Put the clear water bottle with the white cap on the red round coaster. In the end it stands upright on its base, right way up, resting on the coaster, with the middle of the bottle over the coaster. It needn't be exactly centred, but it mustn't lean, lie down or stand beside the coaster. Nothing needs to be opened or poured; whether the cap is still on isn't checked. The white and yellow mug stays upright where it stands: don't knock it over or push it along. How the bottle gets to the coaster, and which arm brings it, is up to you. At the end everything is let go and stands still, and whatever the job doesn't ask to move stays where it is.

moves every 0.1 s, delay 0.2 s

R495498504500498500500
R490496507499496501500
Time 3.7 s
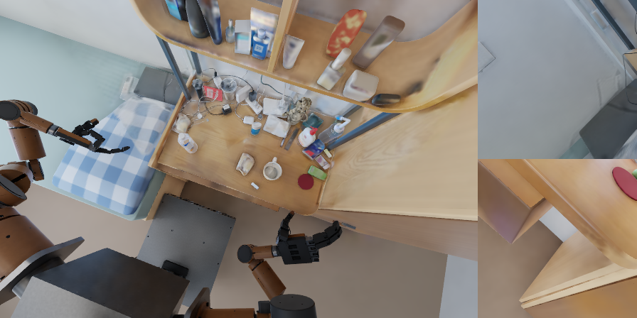C579 R572730221527563572406502534150e544722133 L333728336533535588594499465151e269714280

R481493513499493501500
R474491519499490501500
R465488526498486502493
R457485532497484502493e498501505
R454485534497483503500e499502510
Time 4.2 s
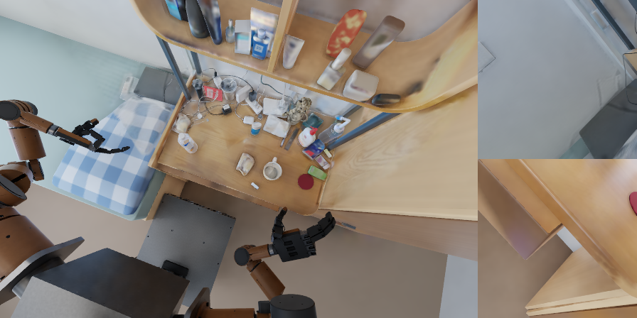C579 R560726230513566574401500517144e544722134 L333728336533535588594499465151e269714280

R452486534497482503500
R451486535498482503492
R452486535498482503492
R452488535497481502495e507503527
R452489536497481503500e508503531
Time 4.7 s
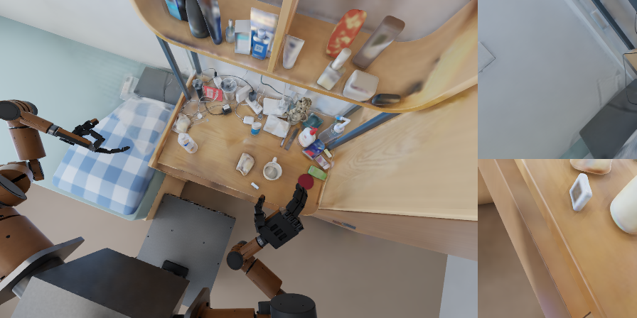C579 R533718250484571569402496482135e544723142 L333728336533535588594499465151e269714280

R451488536497481503495
R451489536497481503500
R452491536498481503500
R452492536498482503500
R452493536497482502491
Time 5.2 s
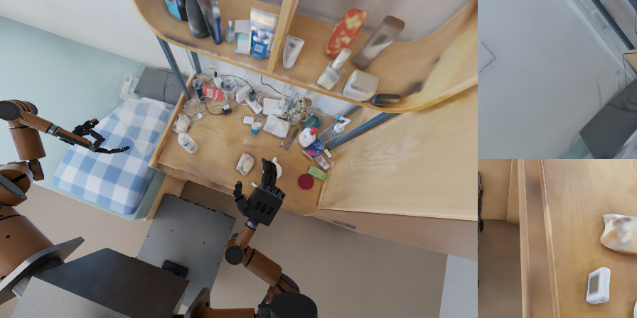C579 R506713271457573553416488447125e546724158 L333728336533535588594499465151e269714280

R452493536497481502491e504493543
R453493536497482503495e505490546
R452493537497482502500
R457494533498483502500
R462494530498485502500
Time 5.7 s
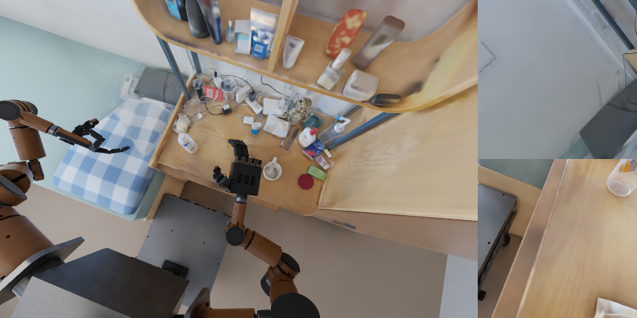C579 R478711291438573528441479422111e547720178 L333728336533535588594499465151e269714280

R470496525498488501495
R476496520499491501495
R483497514499494501500
R489498509500496501500
R494499504
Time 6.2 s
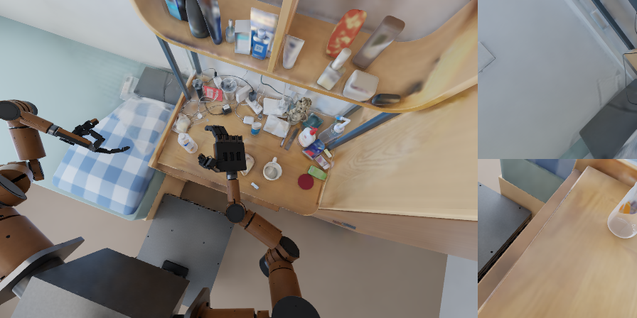C579 R463709303431572511460475412106e546714193 L333728336533535588594499465151e269714280

Re502497505
Re503497504
hold
hold
hold
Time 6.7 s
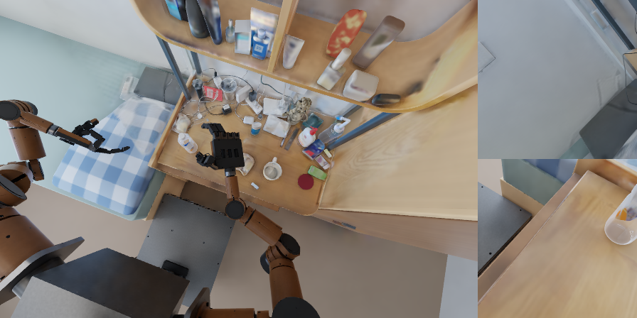C579 R461709304431572510461475411106e545712196 L333728336533535588594499465151e269714280

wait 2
R496503501
R491506502
R481511504
R472515506
R467519508
R464521509
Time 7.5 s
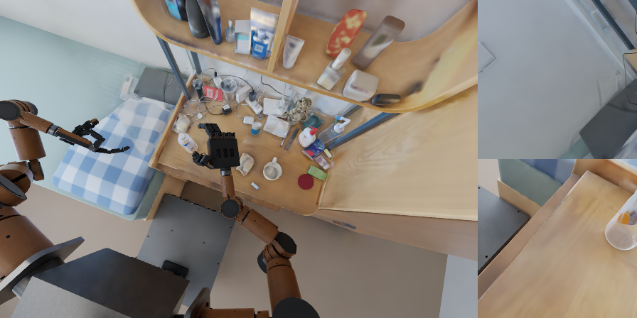C579 R453714306431571510461475411106e540711198 L333728336533535588594499465151e269714280

R471518510500500499485e477487516
R478514511500500499485e482485516
R486509508
R491505505
R496503504500500500478
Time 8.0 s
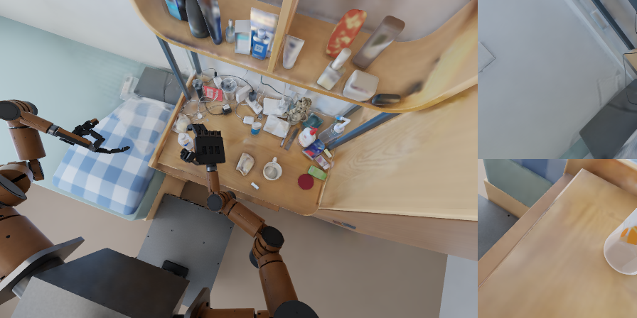C579 R440723312431572510461475411091e528706205 L333728336533535588594499465151e269714280

R500500504500500500478
R499500503500500499484e503493508
R498500502500500500485e502493508
hold
hold
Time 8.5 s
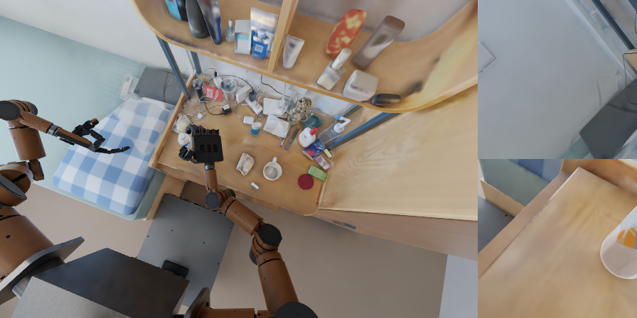C579 R438723314431572510461475411052e527704207 L333728336533535588594499465151e269714280

hold
hold
R501496500
R501492499
R502484499
R503478499
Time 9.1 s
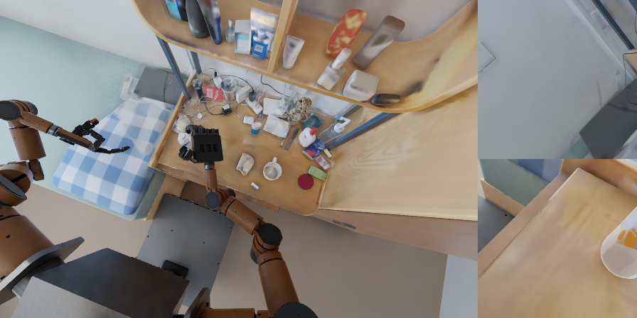C579 R439722313431572510461475411054e528703208 L333728336533535588594499465151e269714280

R504475499e510493508
R504473499e511492509
R503479499
R502486500
R501494500
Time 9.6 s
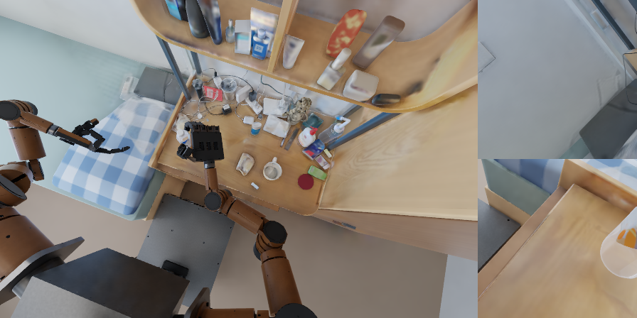C579 R441709313431572510461475411054e531701210 L333728336533535588594499465151e269714280

hold
hold
hold
R505498498500502500500
R510495497500503500500
R519491493500507500500
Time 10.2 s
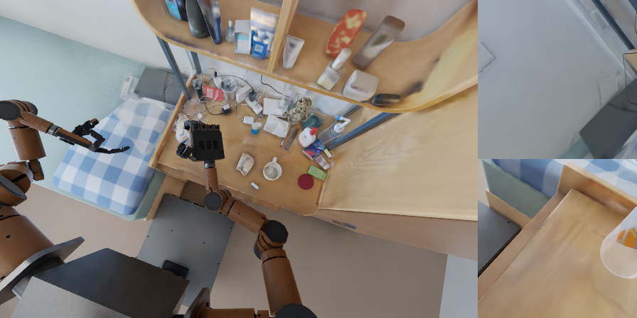C579 R442707312431572511460475412054e532702210 L333728336533535588594499465151e269714280

R528488490500511500500
R537485485500513501500
R546482483500516501500e508506493
R550483482499518501500e506505495
R552484481500518500500
